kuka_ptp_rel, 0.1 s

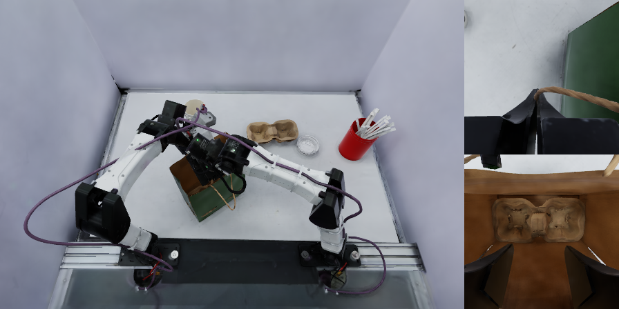R joints 66 111 114 -64 17 26, 215 89 212, 46 31 -83, 57 -82 1, 62. L joints -20 86 74 -45 19 24, 323 149 176, 39 -47 -79, -77 -64 1, 2. Camera -177 19 965, 52 1 -86, 0 -100 -1

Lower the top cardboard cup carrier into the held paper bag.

R: PTP_REL {A1 0.49, A2 -1.08, A3 1.04, A4 -1.35, A5 0.59, A6 0.22}
R: GRIP(63.0)
L: PTP_REL {A1 0.04, A2 0.03, A3 0.03, A4 -0.19, A5 0.01, A6 0.05}
L: GRIP(34.7)
